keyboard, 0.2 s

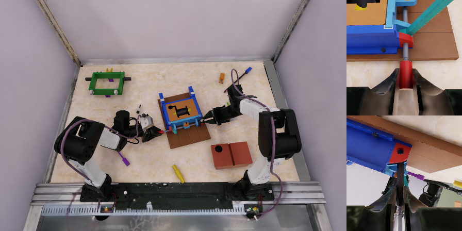R 113 871 464, -64 76 11, 24 34 -91, 10. L -96 909 428, 93 27 25, 25 0 -97, 18. Camera 945, -3 87 49, 100 3 0

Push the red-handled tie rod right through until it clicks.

R> x10 L> d3 w1 x3
